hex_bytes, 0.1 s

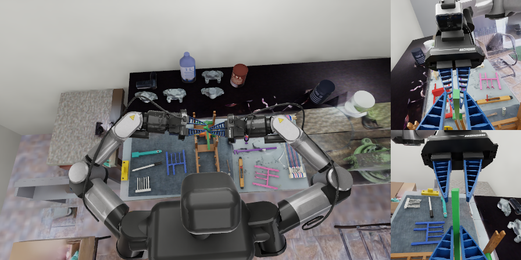R 50 863 361, -95 31 5, 0 -15 99, 8. L 18 820 357, 98 20 -1, -5 17 -98, 21. Camera 1133, -2 92 39, 100 2 0

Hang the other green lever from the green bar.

800800800800800800FFF8057FC804800800800C78
